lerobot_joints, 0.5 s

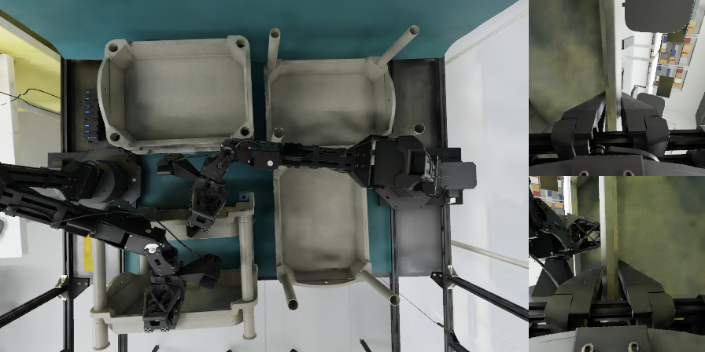R joints -6 37 -35 68 69 -6, -115 151 260, -81 46 -37, 42 1 -91, 9. L joints -23 -9 29 -72 59 8, -311 193 261, -91 -4 -42, -42 -2 91, 14. Camera -14 5 857, 3 -3 -100, -2 -100 3
{"right_j1.pos": -5.9, "right_j2.pos": 37.1, "right_j3.pos": -34.6, "right_j4.pos": 68.0, "right_j5.pos": 68.8, "right_j6.pos": -6.2, "right_grip.pos": 13, "left_j1.pos": -23.3, "left_j2.pos": -9.2, "left_j3.pos": 28.9, "left_j4.pos": -72.1, "left_j5.pos": 59.0, "left_j6.pos": 8.5, "left_grip.pos": 19}

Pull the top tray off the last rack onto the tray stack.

{"right_j1.pos": -5.9, "right_j2.pos": 36.1, "right_j3.pos": -35.9, "right_j4.pos": 66.1, "right_j5.pos": 69.0, "right_j6.pos": -3.8, "right_grip.pos": 0, "left_j1.pos": -23.8, "left_j2.pos": -10.2, "left_j3.pos": 23.9, "left_j4.pos": -66.6, "left_j5.pos": 61.0, "left_j6.pos": 0.8, "left_grip.pos": 0}
